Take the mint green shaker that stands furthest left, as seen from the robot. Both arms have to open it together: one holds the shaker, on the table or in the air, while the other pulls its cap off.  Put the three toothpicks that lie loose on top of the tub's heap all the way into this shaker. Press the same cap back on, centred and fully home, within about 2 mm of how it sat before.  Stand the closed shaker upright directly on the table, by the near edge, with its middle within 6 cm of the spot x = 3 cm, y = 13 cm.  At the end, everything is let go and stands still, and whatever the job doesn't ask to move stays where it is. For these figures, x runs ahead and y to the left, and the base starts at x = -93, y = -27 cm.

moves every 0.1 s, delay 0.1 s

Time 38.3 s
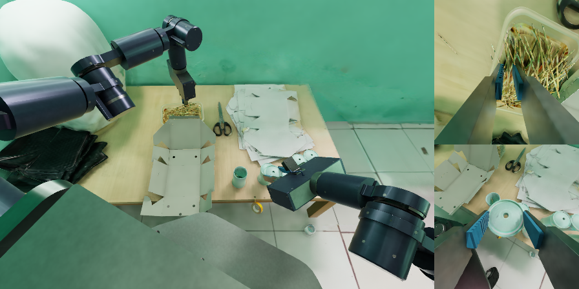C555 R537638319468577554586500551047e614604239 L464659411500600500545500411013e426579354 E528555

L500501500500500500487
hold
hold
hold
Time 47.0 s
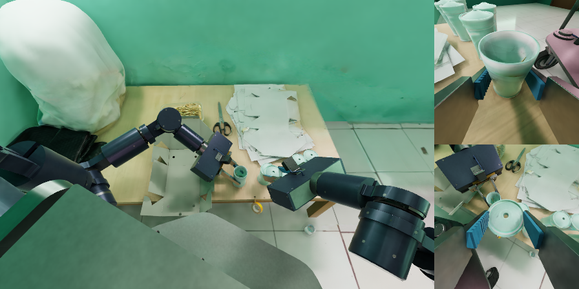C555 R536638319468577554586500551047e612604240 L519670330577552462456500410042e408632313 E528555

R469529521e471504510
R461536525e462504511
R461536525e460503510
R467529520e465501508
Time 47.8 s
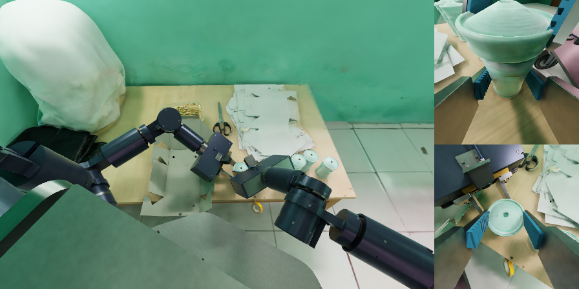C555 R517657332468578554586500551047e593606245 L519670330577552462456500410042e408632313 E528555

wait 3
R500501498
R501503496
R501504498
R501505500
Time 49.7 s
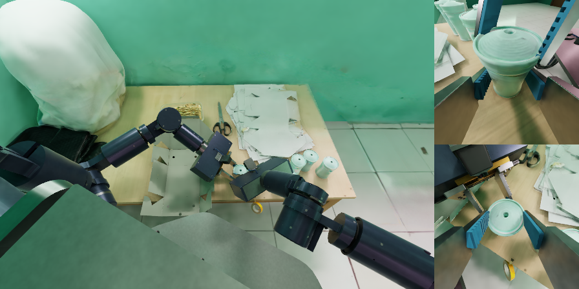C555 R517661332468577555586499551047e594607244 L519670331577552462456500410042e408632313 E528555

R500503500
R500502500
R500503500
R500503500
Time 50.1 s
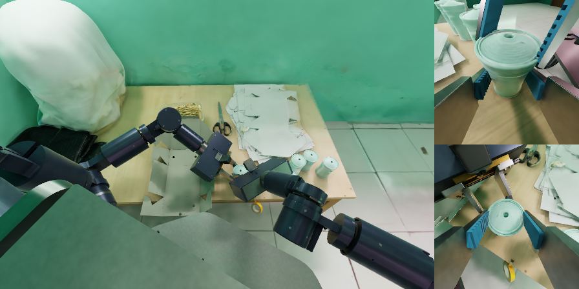C555 R516661332468577555586499551047e594607244 L519670331577552462456500410042e408632313 E528555

R500500500
hold
hold
hold
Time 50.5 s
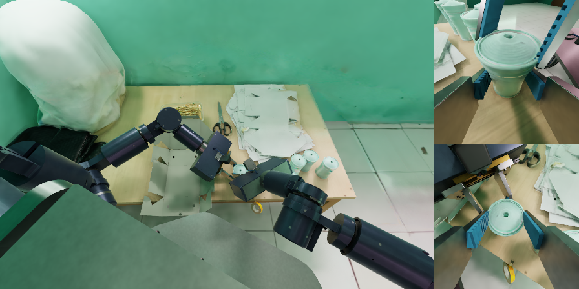C555 R516661332468577555586500551047e594607244 L519670331577552463456500410042e408632313 E528555

R500501500500500500514
R500501500500500500514
R500501500500500500510
hold
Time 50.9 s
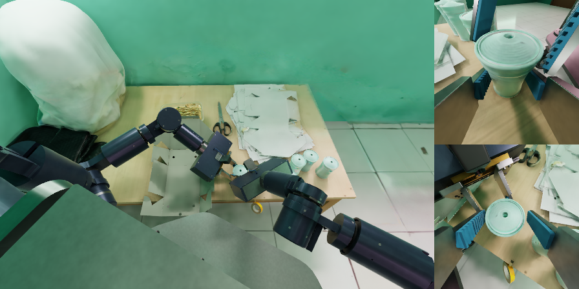C555 R517662332468577555586499551061e594607244 L519670331577552462456500410042e408632313 E528555

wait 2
R501494498
R502489496
R508479490
R512470485
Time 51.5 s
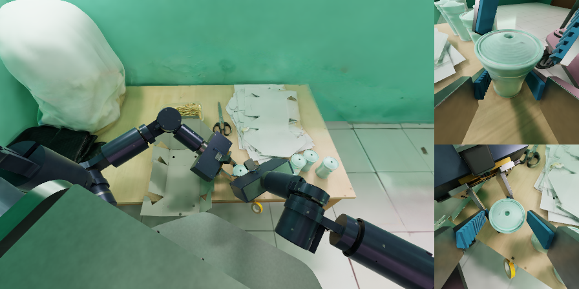C555 R517658330468577555586499551061e596606244 L519670331577552462456500410042e408632313 E528555

R518466481
R520464479
R517472483
R513480487e507504494
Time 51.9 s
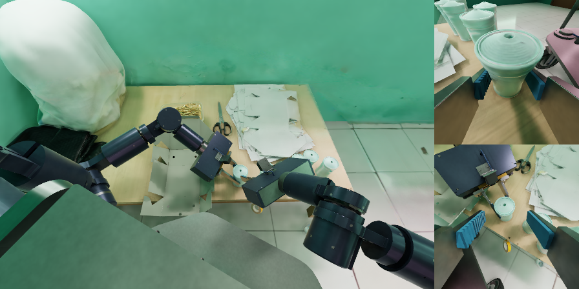C555 R524644322468577555586500551060e604605243 L519670331577552462456500410042e408632313 E528555

R507490494e501506495
R502498499
hold
hold
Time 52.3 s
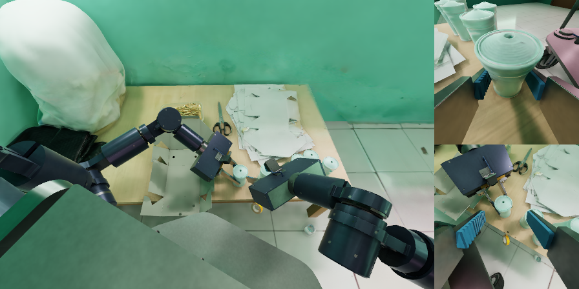C555 R526641320468577555586500551060e606605242 L519670331577552462456500410042e408632313 E528555

L500496500
L500492500
L495483501
L490475502
L478470504501498500490
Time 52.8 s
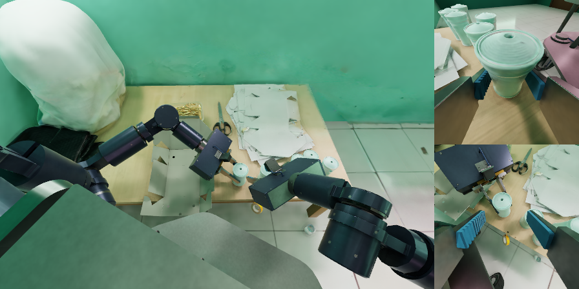C555 R526641320468577555586500551060e606605242 L518665330577551462456500410042e406631314 E528555

L468467506
L461470506500497500490
L459472507500495500490
L470485504500496500490
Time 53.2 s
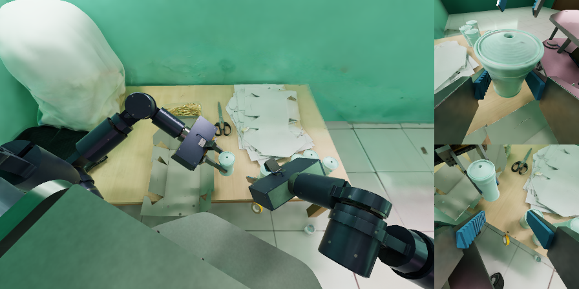C555 R526641320468577555586500551060e606605242 L504650333579551466460500408042e396630314 E528555

L481496502
L485499502500498501490
L486498502
L486498501500498500490
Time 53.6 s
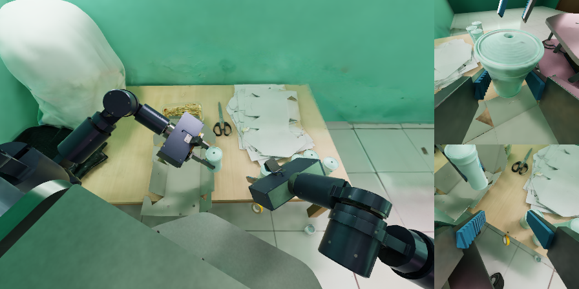C555 R526641320468577555586500551060e606605242 L496647334580552469463500407042e388629312 E528555

L486498502
L486499502500498500490
L490499501
L489500501500498500490
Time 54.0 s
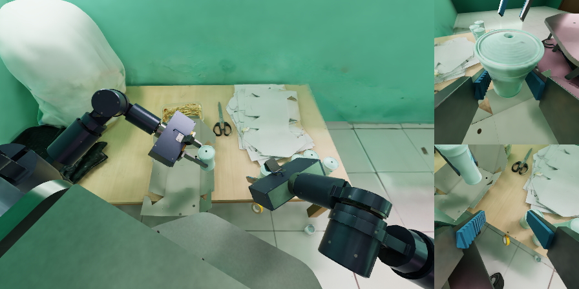C555 R526641320468577555586500551060e606605242 L491646335581551471466500406042e384629309 E528555

L487500502500497500490
L486500501
L486500501500498500490
L486500502500497500490
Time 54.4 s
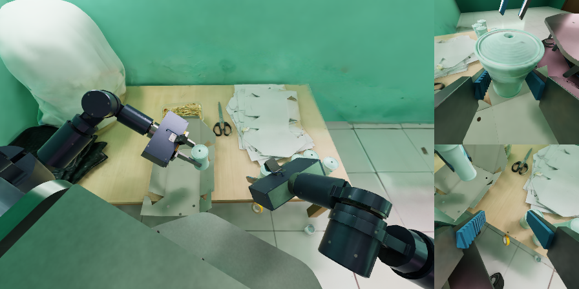C555 R526641320468577555586500551060e606605242 L485646335582551473469500405042e379629307 E528555

L486501501
L485500501500498500490
L488500501
L488501501500498500490
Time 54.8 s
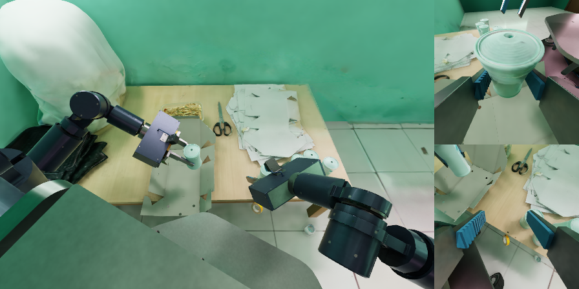C555 R526641320468577555586500551060e606605242 L479646336582551476472501404042e375628303 E528555

L487500502500497500490
L486500502
L486500501500498501490
L485500501500497501490
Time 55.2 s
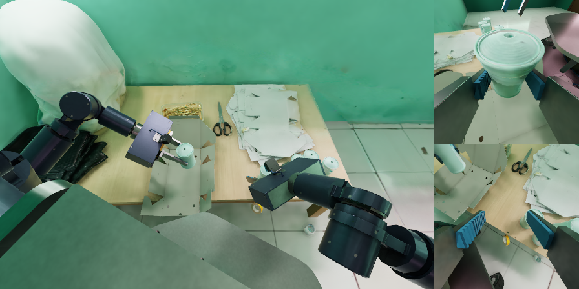C555 R526641320468577555586500551060e606605242 L474646337583551479475501403042e372627300 E528555

L485500502
L486500502499498500490
L488500501
L488500500500497500490
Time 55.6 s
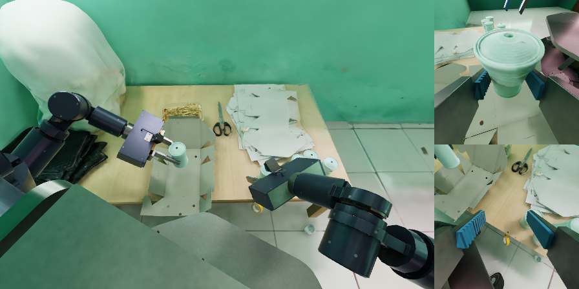C555 R526641320468577555586500551060e606605242 L468645338584552481478500402042e368626296 E528555

L487500501500496500490
L486501501500497500490
L486501501500497500490
L486500501500496500490
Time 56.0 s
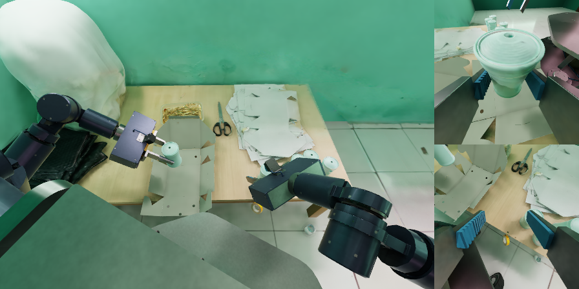C555 R526641320468577555586500551060e606605242 L463646338584552485483500401042e365625292 E528555

L485500501500496500490
L485501501500497500490
L491501500
L492500500500497500490
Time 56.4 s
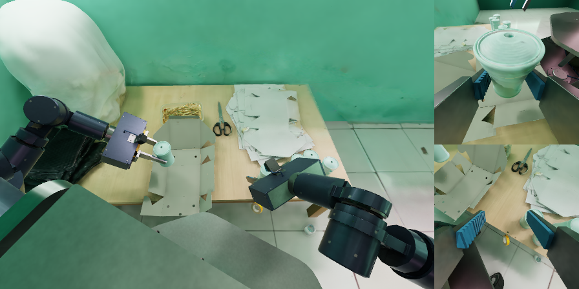C555 R526641320468577555586500551060e606605242 L457645338585552489487500401042e363624286 E528555

L488500501500495500490
L486501501500494500490
L485502500500494500490e502502481
L485501500500494500490
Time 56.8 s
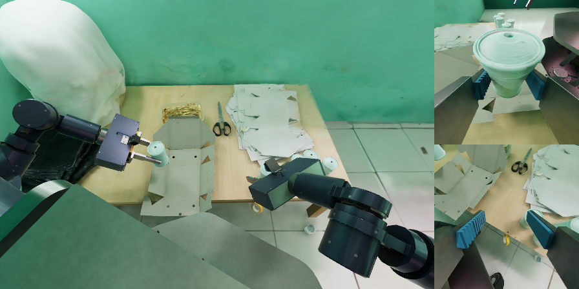C555 R526641320468577555586500551060e606605242 L452646339585552495494501400042e362624281 E528555

L486501500500494500490
L490501500500496500490
L490501500499496500490
L487501500500495500490
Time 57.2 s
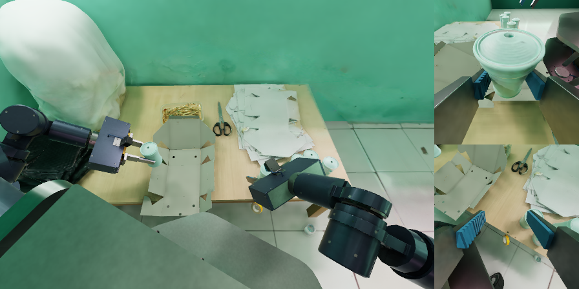C555 R526641320468577555586500551060e606605242 L447646339585552502502500400042e362624274 E528555

L486501500500494500490
L486501500500494500490
L486501500500494500490
L486501500500494500490
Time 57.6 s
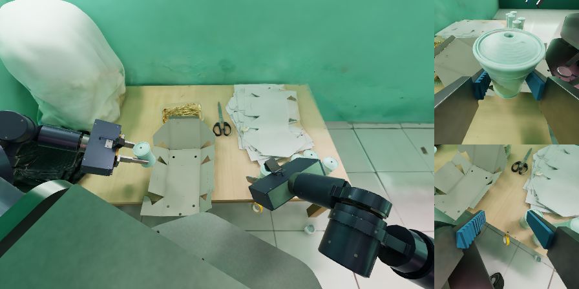C555 R526641320468577555586500551060e606605242 L441646339585552509510501400042e362623267 E528555

L491500500500496500490
L490501500500495500490
L487502500500493500490
L486502500499493500490
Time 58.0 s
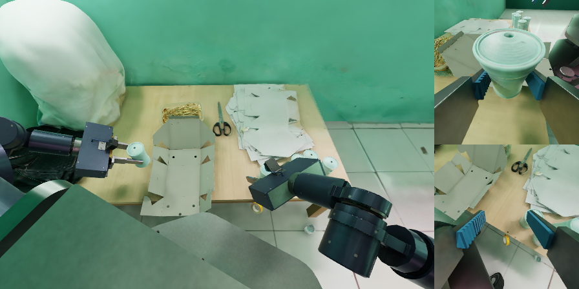C555 R526641320468577555586500551060e606605242 L436646339584552516518501402042e363623261 E528555

L486501500499493500490e511502483
L486501499500493500490e513502482
L487503498500490500490
L487505498500488500490
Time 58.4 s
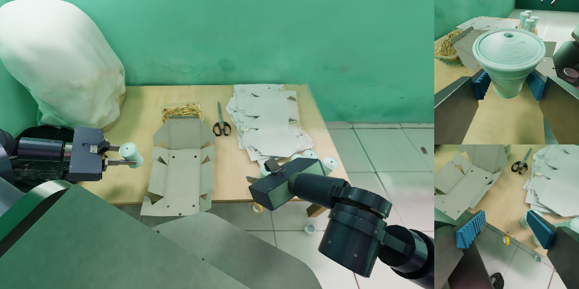C555 R526641320468577555586500551060e606605242 L430647339582552525529500404042e367623253 E528555

L486505498500488500490
L492503498500493500490
L492503497500492500490
L488504497500488500490
